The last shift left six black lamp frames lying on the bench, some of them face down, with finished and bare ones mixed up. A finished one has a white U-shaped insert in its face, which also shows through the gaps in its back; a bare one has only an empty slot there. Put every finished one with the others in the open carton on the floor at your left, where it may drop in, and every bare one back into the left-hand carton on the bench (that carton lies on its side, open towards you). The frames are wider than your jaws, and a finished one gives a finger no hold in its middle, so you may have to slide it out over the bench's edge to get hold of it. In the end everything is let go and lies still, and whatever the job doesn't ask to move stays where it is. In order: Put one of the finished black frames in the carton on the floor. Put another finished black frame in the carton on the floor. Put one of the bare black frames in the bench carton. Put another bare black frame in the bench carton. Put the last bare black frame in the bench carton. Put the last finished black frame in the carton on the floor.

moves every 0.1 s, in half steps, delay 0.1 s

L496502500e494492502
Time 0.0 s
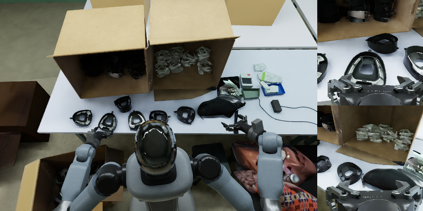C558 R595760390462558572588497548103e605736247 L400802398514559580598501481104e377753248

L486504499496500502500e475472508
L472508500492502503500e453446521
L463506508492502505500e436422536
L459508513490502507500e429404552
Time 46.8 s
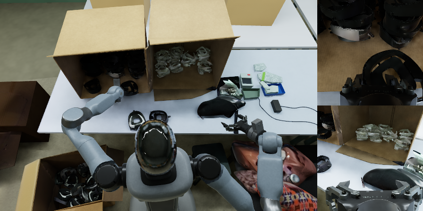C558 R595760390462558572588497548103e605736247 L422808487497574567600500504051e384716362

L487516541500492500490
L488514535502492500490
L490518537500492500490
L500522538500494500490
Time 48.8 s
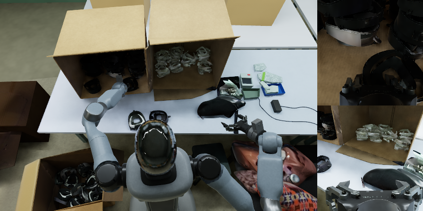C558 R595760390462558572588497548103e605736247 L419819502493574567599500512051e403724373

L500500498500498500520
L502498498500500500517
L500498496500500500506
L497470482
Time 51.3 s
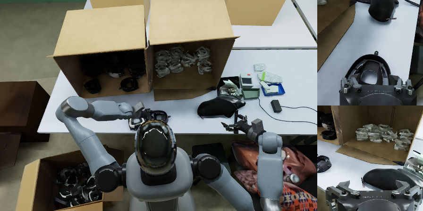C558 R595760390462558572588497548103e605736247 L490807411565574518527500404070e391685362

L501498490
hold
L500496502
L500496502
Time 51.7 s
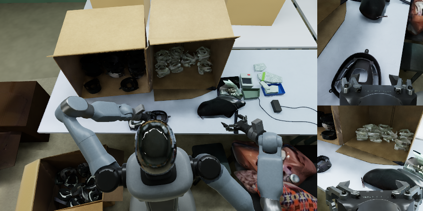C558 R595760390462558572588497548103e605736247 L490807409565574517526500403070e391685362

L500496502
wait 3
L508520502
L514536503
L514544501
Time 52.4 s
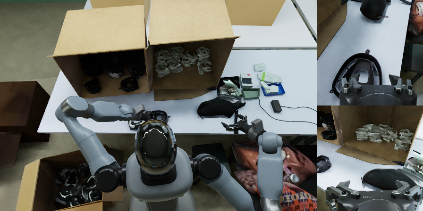C558 R595760390462558572588497548103e605736247 L492810410565574517526500404070e392686363

L508524502
L510518505
L512518505
L512522501
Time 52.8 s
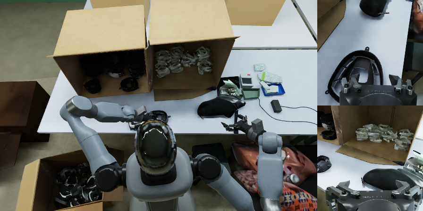C558 R595760390462558572588497548103e605736247 L493814410565574517526500404070e395690366

L510518503
L510516503
L510516503
L508516502
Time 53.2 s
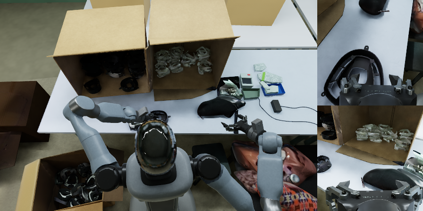C558 R595760390462558572588497548103e605736247 L495817411565574517526500404070e396692368

L508512502
L504508502
L504504500
hold
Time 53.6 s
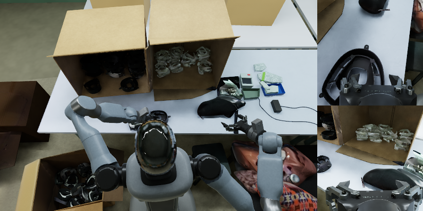C558 R595760390462558572588497548103e605736247 L496818411565574517526500404070e397693368

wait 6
L500500500500500500460
L500500500500500500460
L500500500500500500464
L500500500500500500482
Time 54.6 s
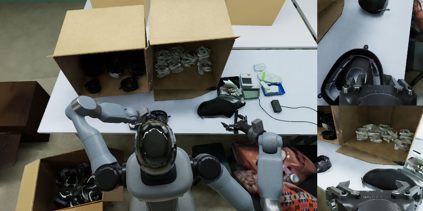C558 R595760390462558572588497548103e605736247 L496818411565574517526500404040e397693368

L500500500500500500485
L500500500500500500485
L500500500500500500485
L500454500
L500408500
L487398519502494498490
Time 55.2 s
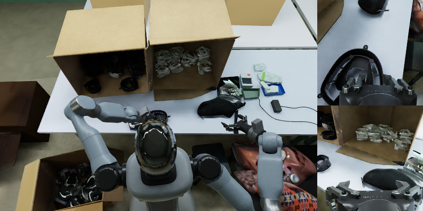C558 R595760390462558572588497548103e605736247 L496810411565574517526499404040e396689366

L472424530502488498490
L455464539500482500490
L451486545500478500490
L447500549500476500490
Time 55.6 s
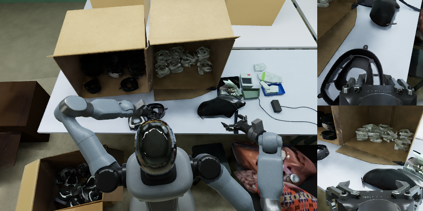C558 R595760390462558572588497548103e605736247 L489801418563574525537500407040e391682360

L447498553500476500490
L447498553500478500490
L445498553500478500490
L445498553500476500490
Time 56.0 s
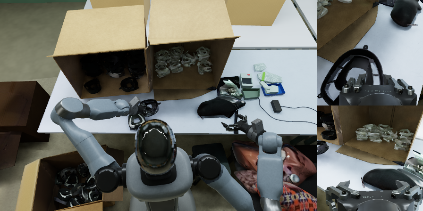C558 R595760390462558572588497548103e605736247 L480801427559574533550500413040e387683358

L445500551500476500490
L445500549500476500490
L445500551500476500490
L447500551500478500490
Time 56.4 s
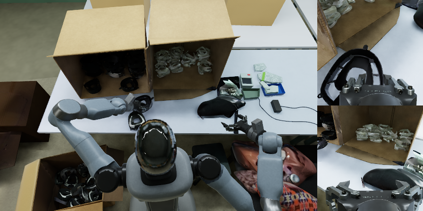C558 R595760390462558572588497548103e605736247 L470801437552574543564500423040e385684357

L447500551500478500490
L447498553500476500490
L447498553500476500490
L447498551500478500490
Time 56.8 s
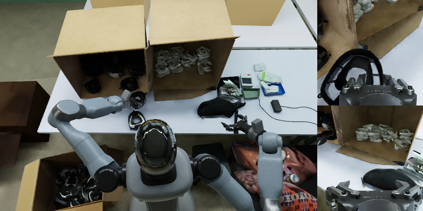C558 R595760390462558572588497548103e605736247 L459801449544574551576499436040e384686356

L445498551500478500490
L445498553502476500490
L445496553502476500490
L447498549500478500490
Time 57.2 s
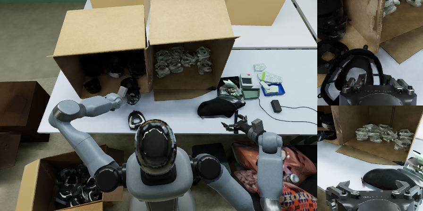C558 R595760390462558572588497548103e605736247 L448801459535574558586500449040e384688357

L447498551500478500490
L447498551500478500490
L449498551500478500490
L447496553500476500490
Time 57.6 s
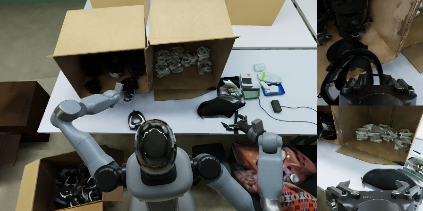C558 R595760390462558572588497548103e605736247 L437801469525574562593499463040e385690359

L449496553502478500490
L449496553502478500490
L447498551500478500490
L447498551500478502490
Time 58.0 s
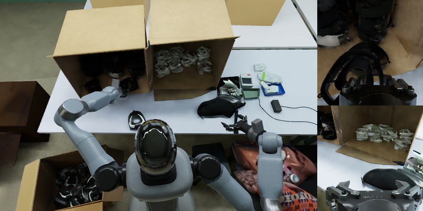C558 R595760390462558572588497548103e605736247 L427801479515574565598499478040e387693362

L445496553500476502490
L449496551500476500490
L447496553502478500490
L445496553502478500490
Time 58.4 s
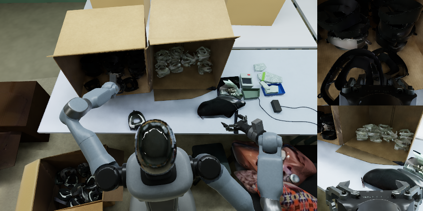C558 R595760390462558572588497548103e605736247 L417800489504574567600500494040e391697366

L445498551500476500490
L445494553502476500490
L445494553502478500490
L445506549500478500490
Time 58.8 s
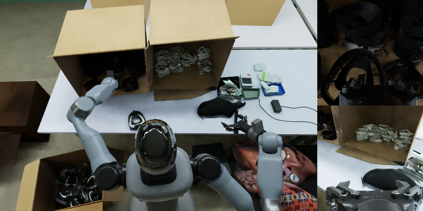C558 R595760390462558572588497548103e605736247 L408801498495574567600500508040e396702369

L447514547502478500490
L466532530502486502490
L479542513
L492542503
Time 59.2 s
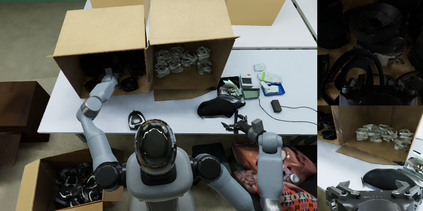C558 R595760390462558572588497548103e605736247 L401807505487574566598500520040e403711374

L494522502
L496514502
L498514504
L500522500
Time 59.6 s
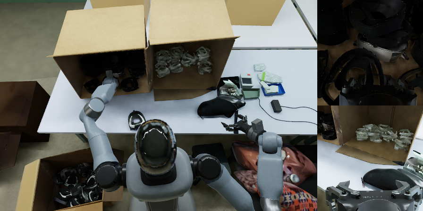C558 R595760390462558572588497548103e605736247 L400811505486574566598500520040e405715374

L500518500
L498514502
L498512502
L498514502
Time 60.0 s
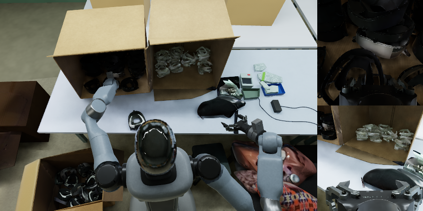C558 R595760390462558572588497548103e605736247 L400815505486574566598500520040e406718375

L498512502
L498506500
hold
hold
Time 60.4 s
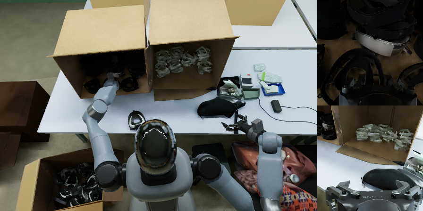C558 R595760390462558572588497548103e605736247 L401817505487574566598500520040e406720375

hold
L498498502
L498498502
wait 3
L500498500500500500520
L500498498500500500520
L500496498500500500517
